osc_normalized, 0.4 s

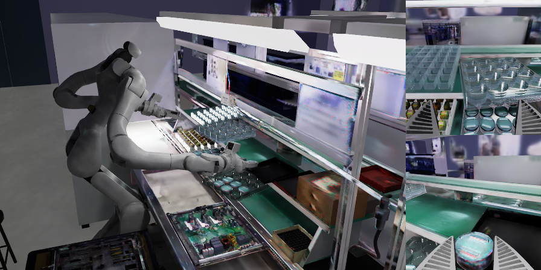R 483 -362 236, 84 44 -31, 46 -89 -1, 55. L 345 262 304, 94 1 -34, 1 -100 0, 119. Camera -308 -1707 937, 36 87 -34, 93 -38 0

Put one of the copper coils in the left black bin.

[0.612, 0.037, -0.051, 0.010, 0.000, -0.007, 0.51, 0.000, 0.000, 0.000, 0.000, 0.000, 0.000, -0.98]
